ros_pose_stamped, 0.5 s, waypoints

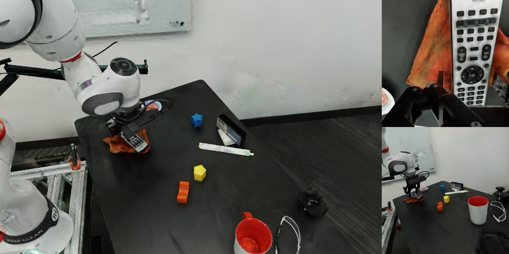R 243 328 45, -14 22 -97, -87 -50 1, 65. Camera 342 -359 784, 14 66 -74, 98 -20 0
pose: {position: {x: 0.2434, y: 0.3282, z: 0.0453}, orientation: {x: -0.857, y: 0.499, z: 0.115, w: 0.062}}
gripper: {position: 0.0654}

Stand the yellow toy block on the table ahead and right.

pose: {position: {x: 0.2572, y: 0.3140, z: 0.0951}, orientation: {x: -0.846, y: 0.520, z: 0.102, w: 0.050}}
gripper: {position: 0.0655}
